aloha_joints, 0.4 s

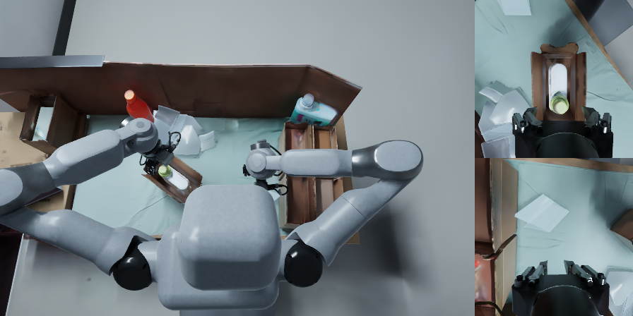R joints -127 -44 88 133 -14 8 -65, 328 -114 255, 21 2 -98, -9 100 1, 29. L joints 106 34 -71 -122 -21 15 68, 345 225 291, 1 0 -100, -80 60 -1, 80. Camera -4 -40 1395, 32 -1 -95, -1 -100 1
[1.853, 0.595, -1.238, -2.136, -0.368, 0.263, 1.179, 0.91, -2.213, -0.773, 1.534, 2.317, -0.248, 0.136, -1.139, 0.33]

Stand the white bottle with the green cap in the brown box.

[1.854, 0.595, -1.235, -2.141, -0.368, 0.266, 1.182, 0.91, -2.213, -0.773, 1.534, 2.317, -0.248, 0.136, -1.139, 0.34]
